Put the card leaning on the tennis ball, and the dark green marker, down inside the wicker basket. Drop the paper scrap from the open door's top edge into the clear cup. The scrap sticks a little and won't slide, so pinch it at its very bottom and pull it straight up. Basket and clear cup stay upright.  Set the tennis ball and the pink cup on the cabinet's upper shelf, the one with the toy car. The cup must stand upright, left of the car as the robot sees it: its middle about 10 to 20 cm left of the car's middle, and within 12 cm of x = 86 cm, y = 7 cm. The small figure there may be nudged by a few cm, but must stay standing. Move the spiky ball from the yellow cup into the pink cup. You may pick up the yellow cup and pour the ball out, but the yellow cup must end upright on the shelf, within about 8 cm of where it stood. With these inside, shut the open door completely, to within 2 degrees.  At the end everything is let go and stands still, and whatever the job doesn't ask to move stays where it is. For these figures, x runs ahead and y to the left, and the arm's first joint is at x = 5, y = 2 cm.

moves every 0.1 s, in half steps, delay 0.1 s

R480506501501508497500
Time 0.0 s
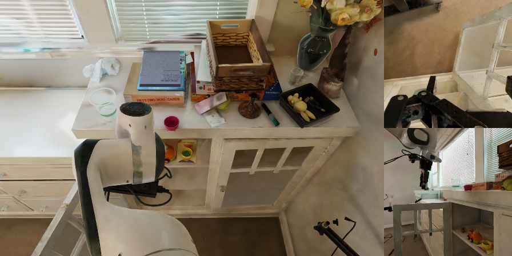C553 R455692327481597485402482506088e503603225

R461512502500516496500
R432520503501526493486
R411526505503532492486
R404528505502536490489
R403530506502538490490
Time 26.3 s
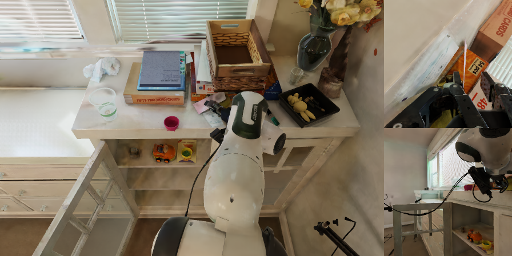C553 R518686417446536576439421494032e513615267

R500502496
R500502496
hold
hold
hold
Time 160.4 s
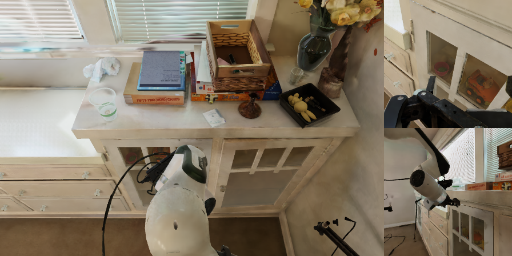C553 R467722374447547571577492563089e500607251

R498504505
R498504505
R498504505
R498504505
R498504505
R498504505
R498502505
R498502505
R500500504
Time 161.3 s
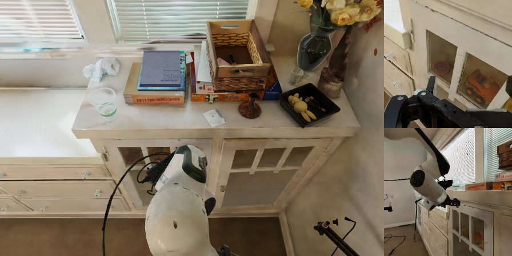C553 R466722374447547570577492564089e500608252

hold
hold
hold
hold
hold
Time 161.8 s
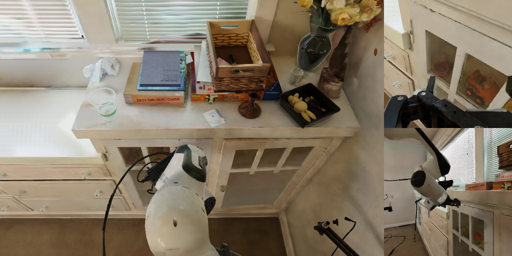C553 R466722375447547570577492564089e500608252

hold
hold
hold
hold
hold
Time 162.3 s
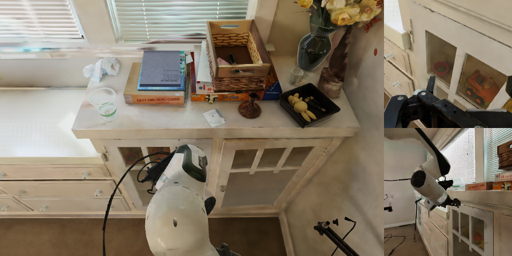C553 R466722375447547570577492564089e500608252

hold
hold
hold
hold
hold
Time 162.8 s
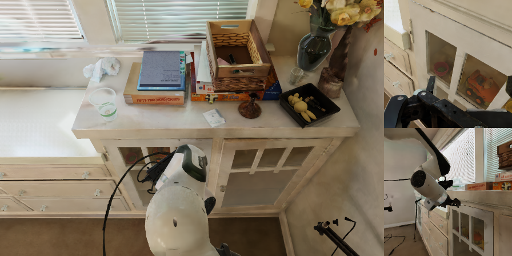C553 R466722375447547570577492564089e500608252

done
